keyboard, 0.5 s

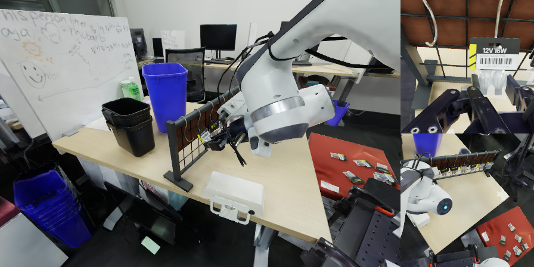R 31 331 456, -66 61 43, 54 -1 84, 37. Camera 460, -1 54 84, 100 1 0

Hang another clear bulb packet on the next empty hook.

> z15
